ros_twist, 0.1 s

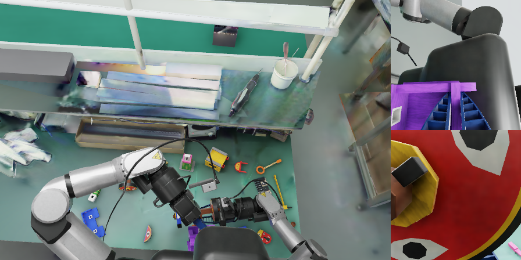R 243 35 202, -20 98 1, 96 20 -20, 20. L 137 -1 534, -65 -69 -31, -36 -7 93, 12. Camera 57 56 1356, 45 1 -89, 6 -100 2

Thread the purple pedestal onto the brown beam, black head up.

right_twist: {linear: {x: 0.000, y: 0.000, z: 0.000}, angular: {x: 0.00, y: 0.00, z: 0.00}}
right_gripper: {position: 0.007}
left_twist: {linear: {x: 0.015, y: 0.001, z: -0.038}, angular: {x: 0.00, y: 0.00, z: 0.00}}
left_gripper: {position: 0.000}
